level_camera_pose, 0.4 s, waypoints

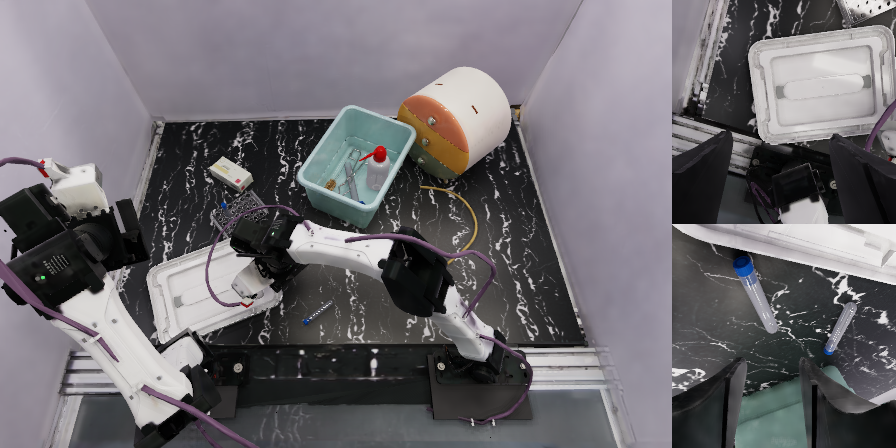R -119 876 417, -15 96 22, -70 -26 66, 39. L -372 610 312, -21 71 67, 96 2 28, 67. Camera 949, -1 86 50, 100 1 0
R470719354485596522430474566039 L407652328479571567596502528067

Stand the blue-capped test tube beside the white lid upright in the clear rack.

R468721352489598515423482561039 L405656329482577561596500528068
